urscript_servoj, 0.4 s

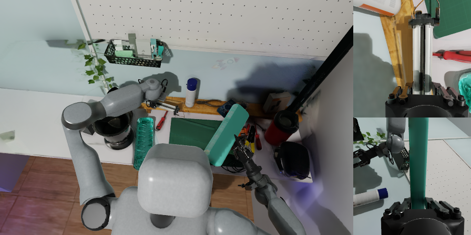R joints 40 -24 -107 118 -33 29 56, 382 -285 258, 69 57 45, -25 -40 88, 29. L joints 129 64 -93 -78 -21 32 56, 654 123 106, 41 -2 -91, -88 24 -40, 39. Camera -114 -40 1119, 56 3 -83, 9 -100 2
servoj([0.7028, -0.4151, -1.8757, 2.0623, -0.5724, 0.5040, 0.9744]) # right
rq_move(174) # right
servoj([2.2464, 1.1104, -1.6189, -1.3692, -0.3622, 0.5635, 0.9830]) # left
rq_move(144) # left

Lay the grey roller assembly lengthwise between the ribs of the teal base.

rq_move(255) # right
servoj([2.1422, 1.0332, -1.5867, -1.5803, -0.3553, 0.4947, 1.0107]) # left
rq_move(255) # left
